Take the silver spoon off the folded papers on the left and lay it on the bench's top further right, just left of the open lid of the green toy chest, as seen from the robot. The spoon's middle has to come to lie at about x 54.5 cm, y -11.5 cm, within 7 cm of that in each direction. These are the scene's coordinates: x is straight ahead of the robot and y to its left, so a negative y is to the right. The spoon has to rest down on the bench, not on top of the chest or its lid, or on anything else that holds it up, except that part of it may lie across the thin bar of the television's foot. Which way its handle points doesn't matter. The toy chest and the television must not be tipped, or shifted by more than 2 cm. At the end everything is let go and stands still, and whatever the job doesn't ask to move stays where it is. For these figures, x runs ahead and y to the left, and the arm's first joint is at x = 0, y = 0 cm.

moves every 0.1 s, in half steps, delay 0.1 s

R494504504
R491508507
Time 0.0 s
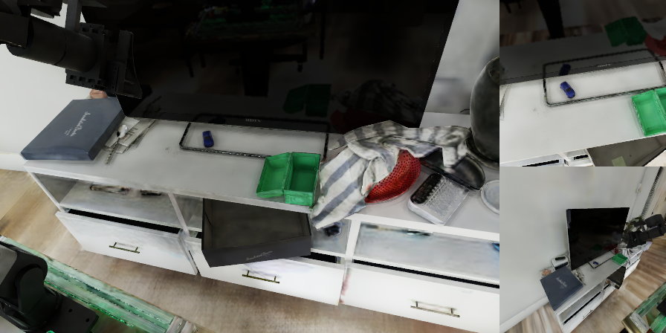C546 R433579385530566569592501460075

R481520517500498500500
R466534524497496501500
R450558534493494502491
R443584537488494504491
R434608545483494505493
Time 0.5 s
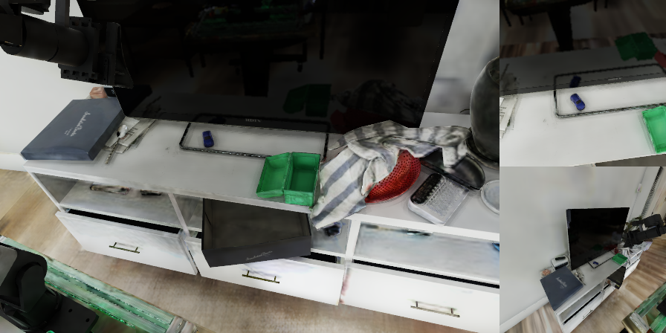C546 R428578391527560575594501465065

R428622549482494504494
R420632555482494504492
R416636560482494502493
R411642562482494502490
R411650562480492502493
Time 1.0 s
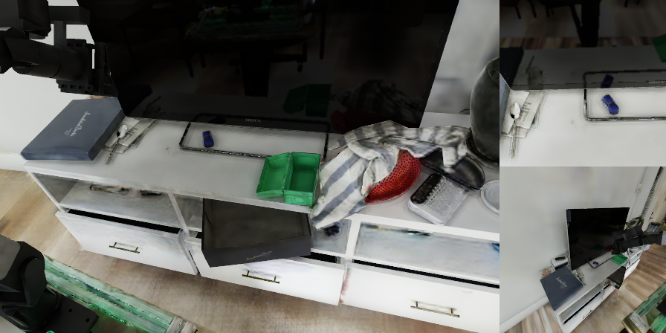C546 R410593408519561577597501475047

R411656560481492500491
R413658563481490500492
R414652565484490499491
R417638573488488498493
R423624577492488497500
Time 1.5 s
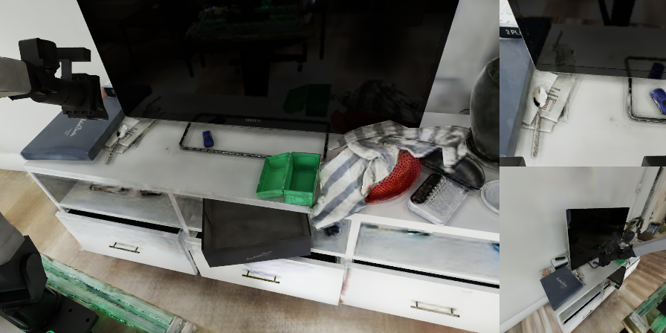C546 R391621424510566574599500486026

R428622574494488498500
R438622568492490497500
R445624559491490497500
R456616548492492497500
R460608541494492498500
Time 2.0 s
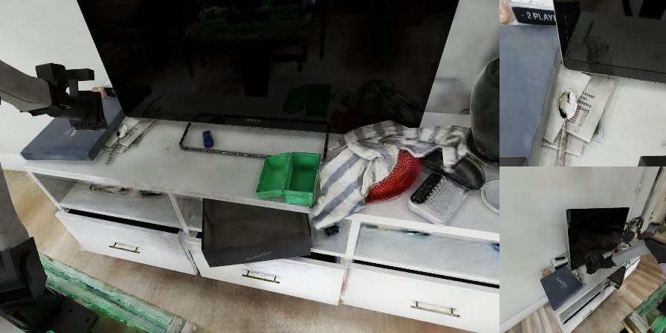C546 R377642441504567574600500494025

R468596531492494497500
R472588524492496497500
R479572512492496497500
R485562501492498497500
R490548492494498498500
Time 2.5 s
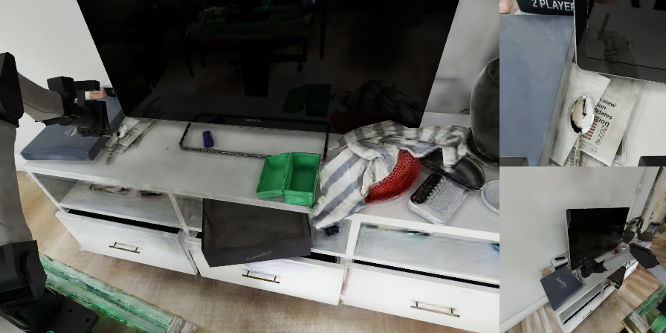C546 R372654450503567574600500496025

R493542489494498498500
R494540485492498497500
R495542483491498497500
R495542483492498497500
R495542483492498497500
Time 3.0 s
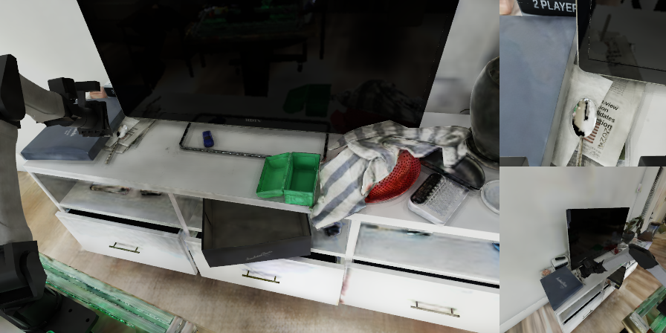C546 R372654451503566575600500496025

R495538483492498497500
R496526486494498498500
R498512493
R501504496
R503502497
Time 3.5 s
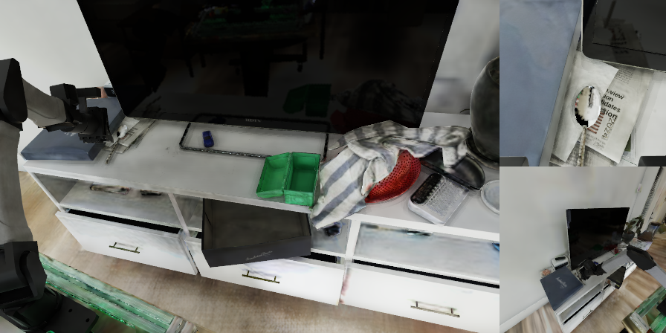C546 R371659449502568573600499497025

R503502497
R503502497
R503502497
R501502496
R503502497
R503502497
R501502496
R501502496
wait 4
R501502504497502501500
R499508508
R498508512
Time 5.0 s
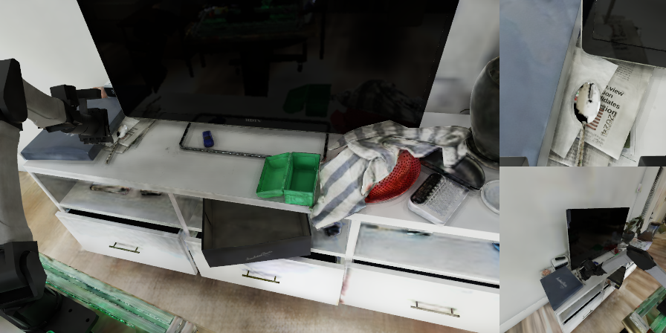C546 R371660448503569572600499498025

R497508520499500502500
R496506524
R495502526501500503500
R494504523499500502500
R492506523
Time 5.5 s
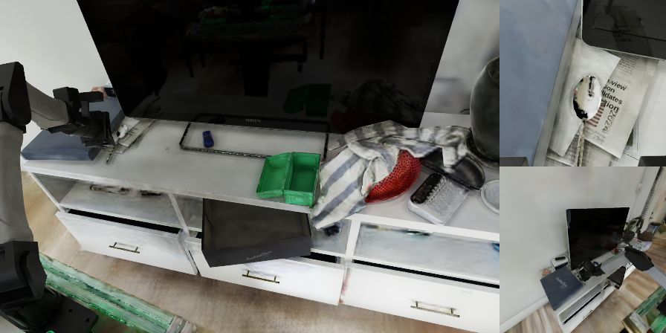C546 R371663448503571570600498498025

R492504523
R495504520499500504500
R495506520
R493508521499500504500
R493510519
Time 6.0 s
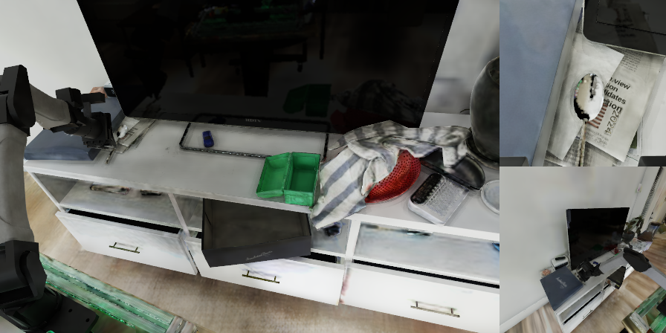C546 R371666449504573568600497498025

R494510517
R493508514
R492508516
R494506517
R493506519
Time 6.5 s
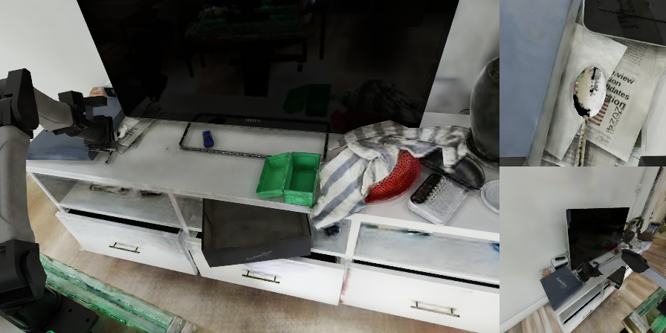C546 R371669449504574567600497498025

R493504519504500506500
R493504521504500506500
R493504521504500506500
R491500520505500504500
R493498521505500504500
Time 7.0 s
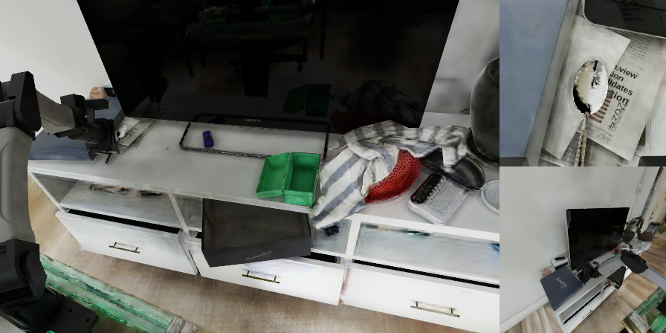C546 R371672449504575566600497498025

R493498521505500504500
R493498521505500504500
R500500500500500500500
hold
hold
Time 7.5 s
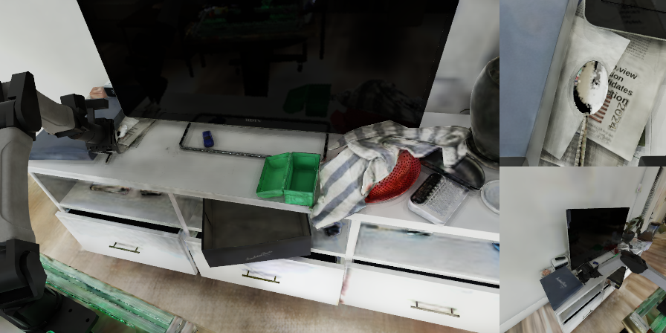C546 R371672449504575567600497498025

hold
R501498498
R499496497
R499498497500500500485
R499496497500500500485
R501498498
R501500498
hold
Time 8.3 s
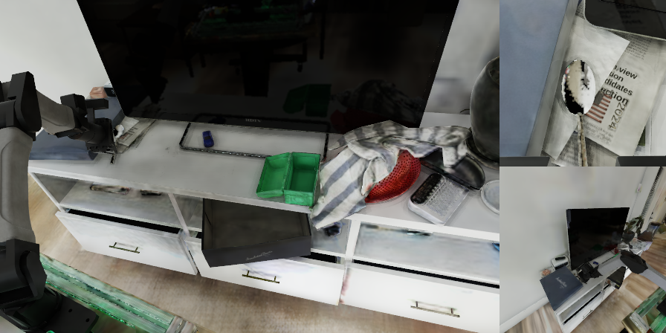C546 R371672449504575566600497498011

hold
R500498500500500500490
R500500500500500500490
hold
hold
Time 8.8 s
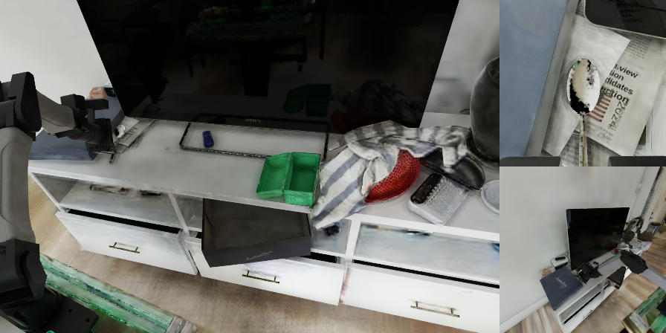C546 R371672449504575566600497498005

hold
R500488500
R500476500
R504458501
R506440502
R511426506
R514410515508500503496
R517408523509500503496
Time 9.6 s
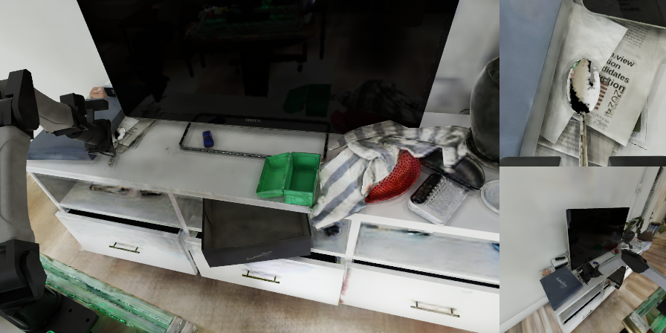C546 R371671446505578563600496498005

R523412525512500502496
R519430524510500501496
R513446517508500501496
R506456515506498502496
R504456514506498502496
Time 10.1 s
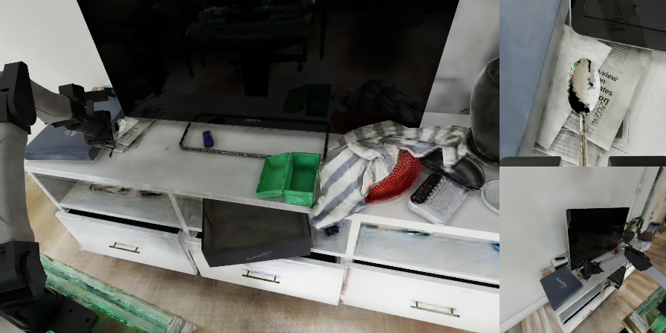C546 R374665447505577564600496497005

R505456517508500501496
R505454517508500501496
R505458517508500501496
R506468515
R504484508
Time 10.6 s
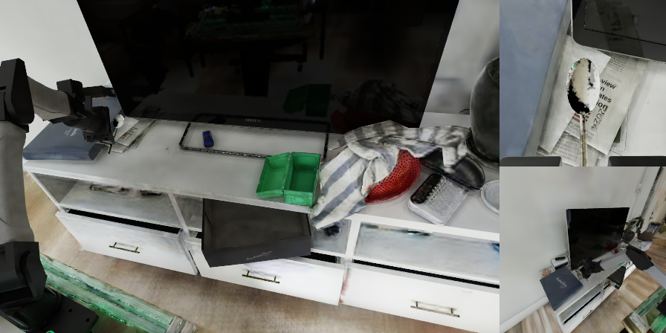C546 R374660449504575566600497498005

hold
R498506499
R496506499
R498506499
R498506499
R499506497
R498506499
R498506499
R498504499
R498504499
R498504499
R498504499
R498504499
R498504499
R498504499
R499504497
R506504496498502499496
R513504492498504499496
R531502483497510501496
R551500475497514501496
R580494464497522503496
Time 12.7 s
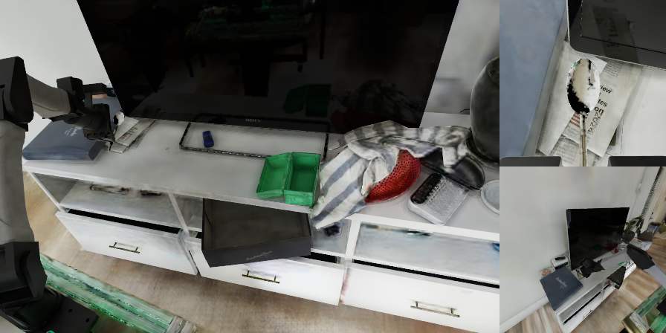C546 R376660448504575566600497497005

R598476468499528504496
R614458470502534505496
R622450471507538505496
R634458462505542504496
R645468453501544503496
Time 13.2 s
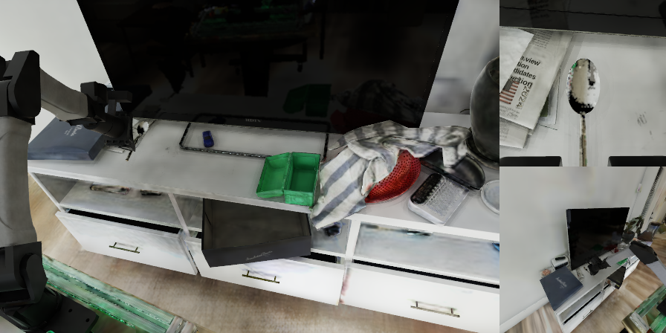C546 R393662439512579560598498483005

R657476444499546502496
R662480442500548500496
R662480442500550500496
R661482444500550500496
R656484442500548500496
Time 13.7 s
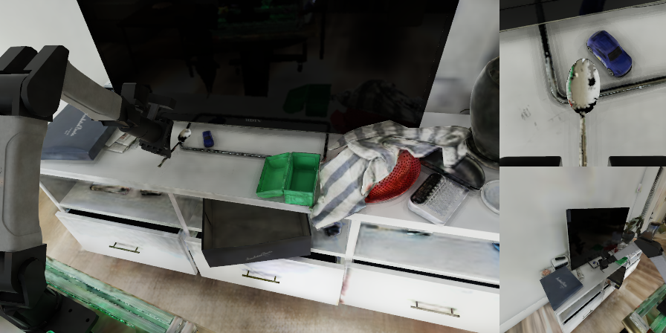C546 R427661427528582551588499453005

R653488439500546500496
R641496441498538499496
R631502446499530497496
R615512455499516497496
R603524466501506498496
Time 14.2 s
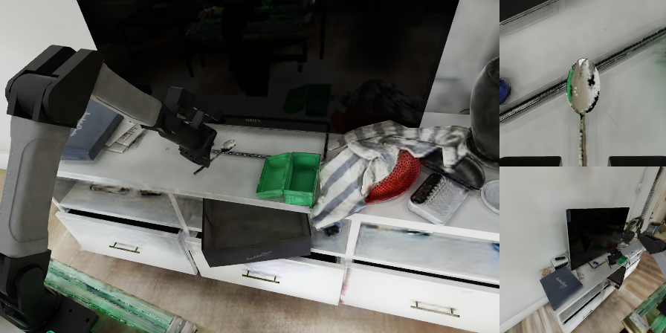C546 R456662415539583540572499431005

R582536478
R560548481
R532546486
R519536494
R512522502
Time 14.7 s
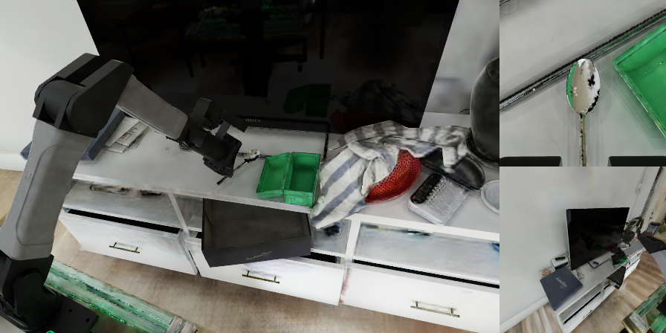C546 R470668409541583539571499429005

R511512506
R511508504
R512508502
R510508501
R511508500
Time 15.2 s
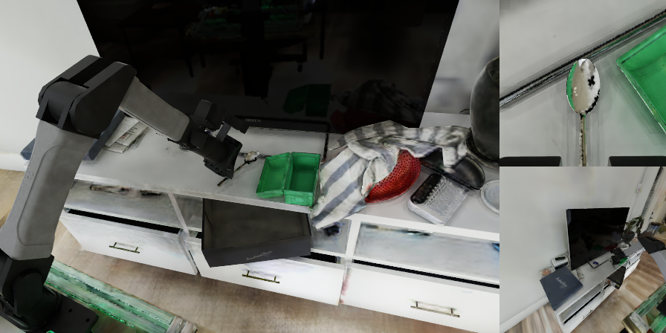C546 R470669410540583540572499430005

R509508499
R505506498
R503504499
hold
hold
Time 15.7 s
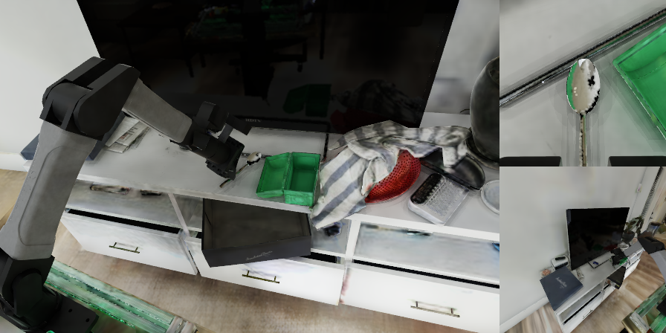C546 R471670410540583540571499430005

R500504500
R500508500
R500512500
R498516499
R498516499
R498514499
R500512500
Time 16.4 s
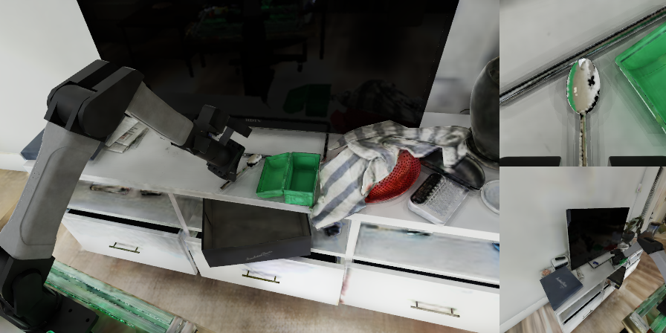C546 R472672410540582540571499430005

R500500500
hold
R500498500
R498496499
R499496497
R497494497
R497492497
R496490494
R496490494
R494488494
R494486492
R493484491
R493484491
R493484491
R493484491500500500518
R493484491500500500518
R493484491500500500516
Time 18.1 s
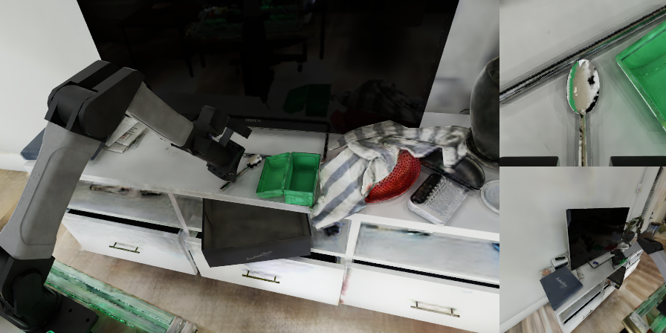C546 R472673410540582540572499430006

R494484498
R499484504
R500488506
R499494504
R497486501
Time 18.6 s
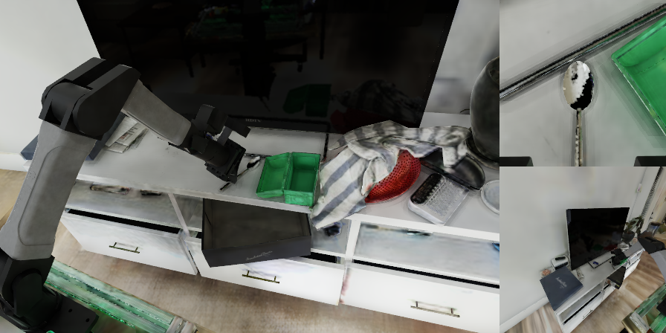C546 R471670408540582540572499430023

R498474499
R491442495
R488418492
R482406485
R479406482
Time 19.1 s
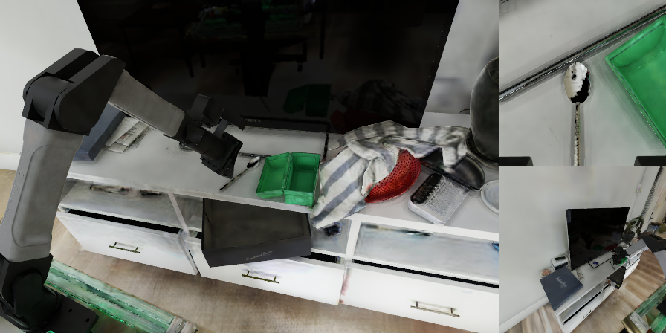C546 R469661406540583539572499430023

R476430479
R476454479
R481484487
R484504492
R488512498
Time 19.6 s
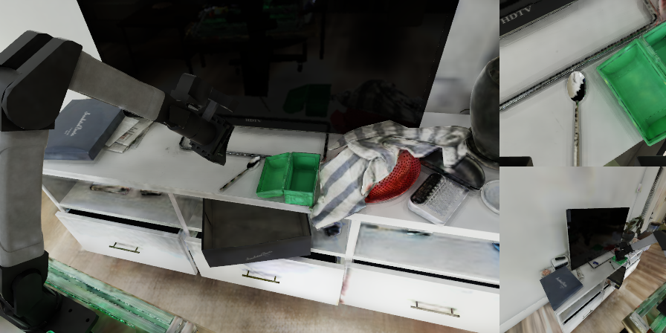C546 R467646403541581541571499430023

R488512498
R490510499
R490510499
R490510499
R494508498
R499508497
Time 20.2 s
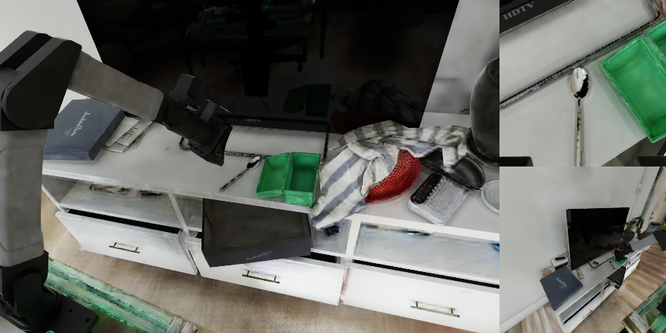C546 R466647403540582541572500430023

R501506498
R501506498
R501506498
R501506498
R501506498
R501504498
R501504498
R501504498
R501504498
R501504498
R501504498
R501504498
R500504500
R500504500
R500504500
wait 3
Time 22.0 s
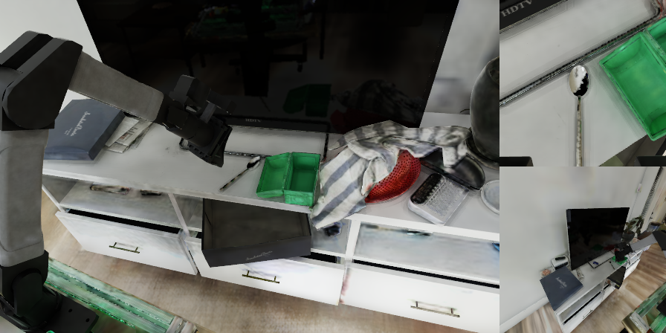C546 R465648402540582540571499430023

hold
hold
hold
hold
hold
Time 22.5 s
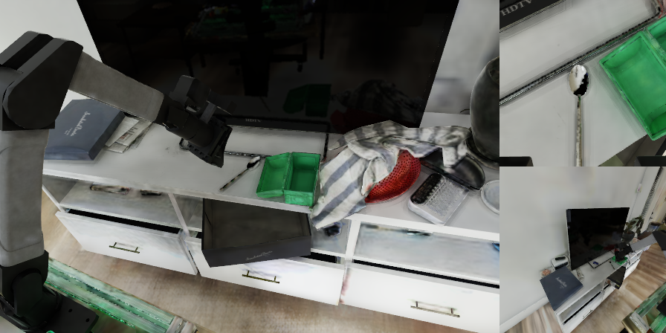C546 R465648402540582540571499430023

hold
hold
hold
hold
hold
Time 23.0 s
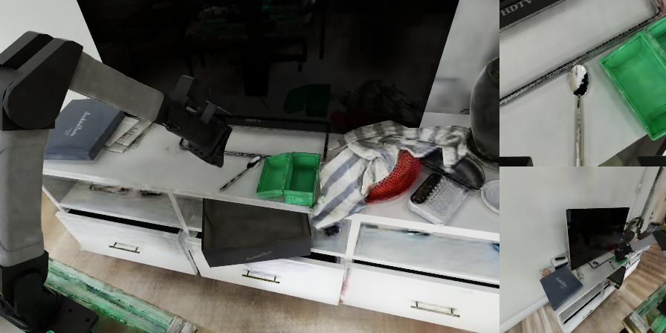C546 R465648402540582540571499430023

hold
hold
hold
hold
hold
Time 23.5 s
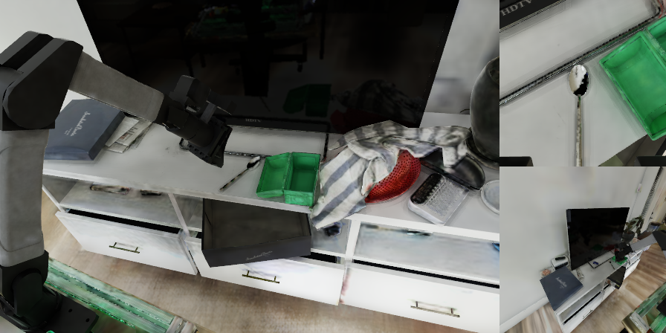C546 R465648402540582540571499430023

done
